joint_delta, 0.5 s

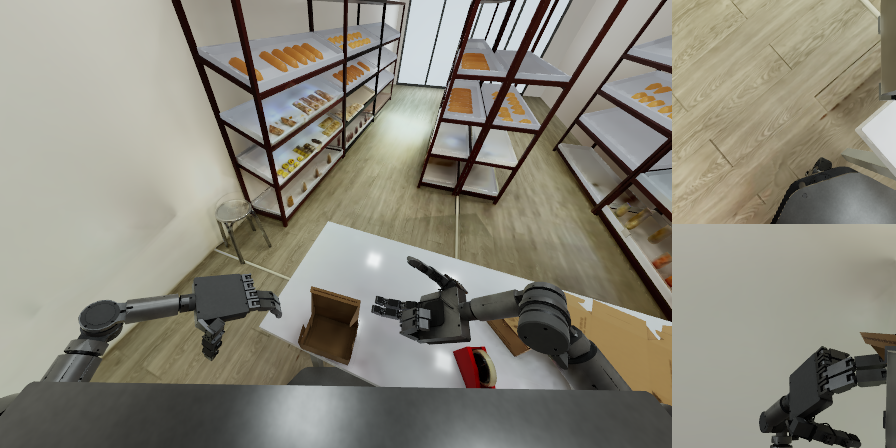R joints 111 -86 56 105 33 -89 -32, 354 -173 269, 33 83 45, 52 -56 64, 162, tips -101 4 163, -213 -171 119, -192 -197 120, -52 -80 42, -34 -101 43. L joints -77 -59 -101 104 -88 -68 -102, 274 316 140, -21 36 -91, 90 -28 -32, 168, tips -105 4 160, -203 185 111, -181 210 110, -47 84 40, -29 104 41. Torso joints 31. Base. Camera 33 -2 817, 72 1 -70, 1 -100 0

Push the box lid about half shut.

R624427477422535482533499t500500500i501500501m500500500r500500500l500500500 L526539424527449451485500t500500500i500500500m500500500r500500500l500500500 B500500500
